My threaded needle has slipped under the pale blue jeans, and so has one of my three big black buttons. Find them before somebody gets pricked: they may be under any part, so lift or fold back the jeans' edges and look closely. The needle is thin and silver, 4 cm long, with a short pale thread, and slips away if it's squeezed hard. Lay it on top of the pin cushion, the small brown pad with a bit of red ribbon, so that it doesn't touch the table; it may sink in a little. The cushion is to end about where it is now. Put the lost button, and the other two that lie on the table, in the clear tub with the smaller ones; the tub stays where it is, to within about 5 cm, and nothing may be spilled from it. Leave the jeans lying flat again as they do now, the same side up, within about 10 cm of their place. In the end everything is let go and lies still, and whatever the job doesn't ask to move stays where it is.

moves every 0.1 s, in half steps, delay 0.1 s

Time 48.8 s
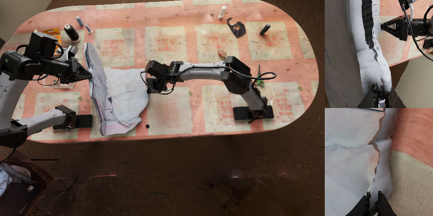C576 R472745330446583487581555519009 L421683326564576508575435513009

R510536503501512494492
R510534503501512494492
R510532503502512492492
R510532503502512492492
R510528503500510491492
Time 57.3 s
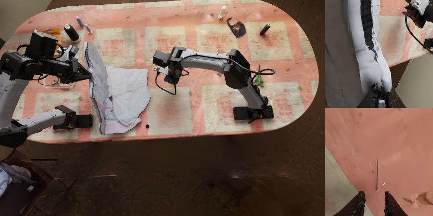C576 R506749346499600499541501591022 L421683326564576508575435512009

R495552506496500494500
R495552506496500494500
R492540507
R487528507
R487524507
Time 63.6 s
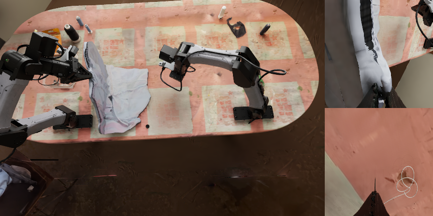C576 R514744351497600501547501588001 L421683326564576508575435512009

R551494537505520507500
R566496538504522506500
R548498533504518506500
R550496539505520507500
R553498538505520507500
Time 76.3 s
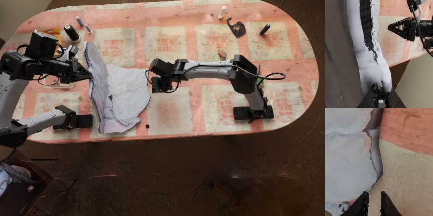C576 R479742330450586488584552515015 L421683326564576508575435512009

R492496507
R498500504
hold
hold
hold
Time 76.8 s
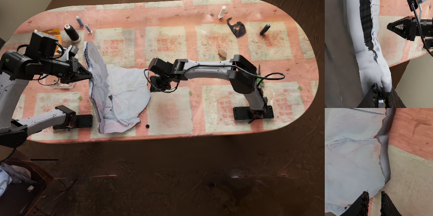C576 R477741331448584489583554515015 L421683326564576508575435512009

hold
hold
R492518498500500500518
R482530495500498500518
R480536494500498500509
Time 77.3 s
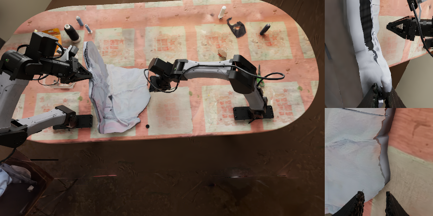C576 R476743331448585489583553515032 L421683326564576508575435512009

R479532494
R479518496
R478508500
R480506499
R483508498
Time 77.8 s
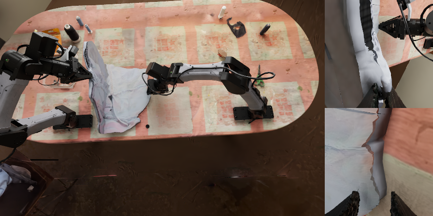C576 R474749330449585489584553516032 L421683326564576508575435512009

R487506498
R487508498
R489508499
R489508499
R492504498
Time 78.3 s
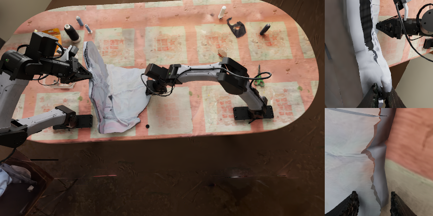C576 R472751330448585489583553516032 L421683326564576508575435512009

R492502498
R495500497
R495500497
R495502497
R495502497
R496500498
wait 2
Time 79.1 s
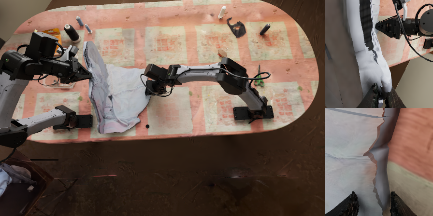C576 R472751330448585489583553516032 L421683326564576508575435512009

hold
R500502500500500500467
R500500500500500500467
R503502499501500498488
R504502497499500497491
R503502499499500497492
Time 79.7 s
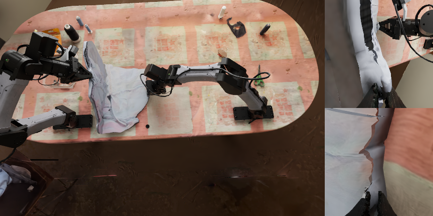C576 R471751330447584489583554516009 L421683327564576508575436512009

R503502499499500497492
R504502497
R505502498
R505502498
R505502498
R505502498
R505502498
R505502498
R505502498
R504502497
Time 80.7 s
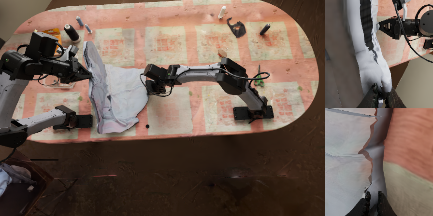C576 R471751330447584490583554515009 L421683327564576508575436512009

R504502497
R504502497
R504502497
R504502497
R501472498
R496442498
R492418498 L500500500501500503492
R494400499501498507492
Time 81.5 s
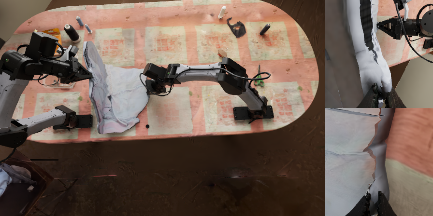C576 R471749330450586489585551515009 L421683326564576508575435513009

R496388500501500512492 L500500500
R497378501502500514492
R496354500502500519492
R494334504502500523492 L498500504
R494356504503500521492
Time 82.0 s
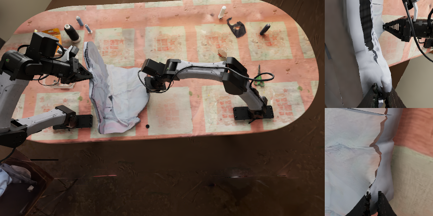C576 R472739330452587488586549514009 L421683326564577508576436512009

R496364503503500521492 L501500503
R503366504501500521492 L504498502
R504354505500498522492 L505498503501500503492
R504338505501498525492 L504498505
R502354505501498525492 L504498506
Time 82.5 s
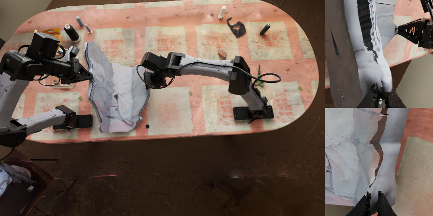C576 R472726330450586488585551514009 L421684326563577508576437513009

R516356504501498525492 L514500507
R533358501502496523492 L528500507
R540354500502496523492 L537500510502500501492
R553352507504496527492 L552502517
R564356510506496528492 L562502520502496501492
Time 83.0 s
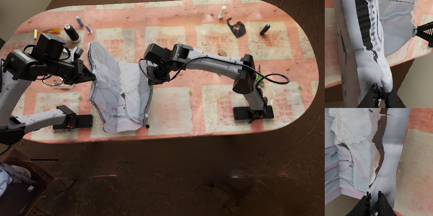C576 R477713330450585487585552512009 L425685325561579506579439511009

R572372512505496525492 L567500523503494499492
R582398515505496521492 L572500526503492499492
R587420515507496517492 L577500526503492499492
R587434515506496514492 L578498524504492497492
R587436515506494514492 L578498524505492498492
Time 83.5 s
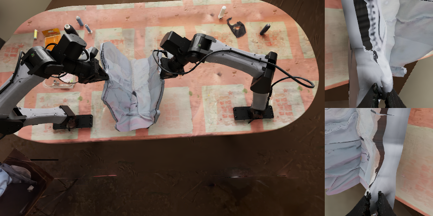C576 R491700331447584487583555512009 L437688326557582504581443511009

R588434513507494517492 L578498524505492498492
R588440511507496517492 L577498526505494498492
R591442510508496515492 L579500525505494498492
R591444510508496515492 L579502525505494498492
R589448510506496514492 L578502524505494498492
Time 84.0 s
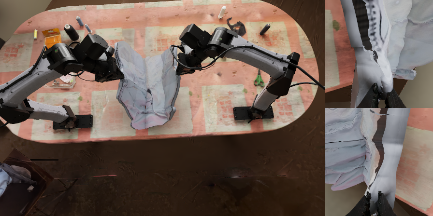C576 R510696334448584487583554512009 L454690328555584504583445512009

R592454509507496513492 L579504522505494498492
R593456507505496512492 L579510522504494500492
R590460503505494512492 L575512520504496500492
R592462504505494512492 L575524520504496502492
R593468502506494510492 L573536519505496503492
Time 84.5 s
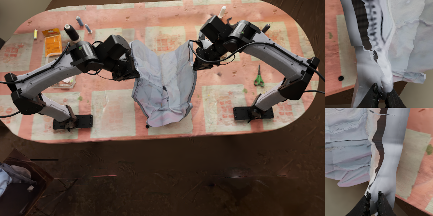C576 R526693337448585487584553512009 L468693330553584504583446513009

R588472500506494510492 L571542516505496503492
R572478496506494510492 L555558515
R555484494506494510492 L543568513
R541486494506496510492 L531576514
R527490491506496510492 L518596514
